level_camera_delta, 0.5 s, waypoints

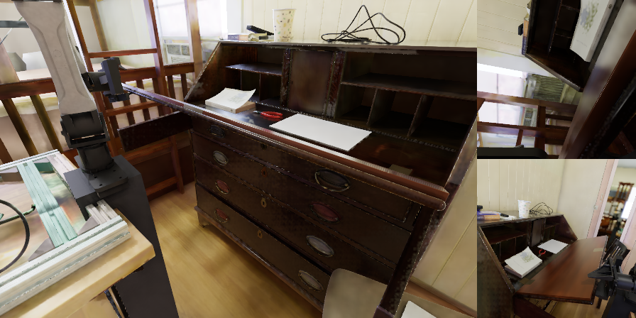R -397 154 843, 58 11 81, 12 97 -22, 74. Camera 303, -1 49 87, 100 2 0

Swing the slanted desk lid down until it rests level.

R493518490515511515500
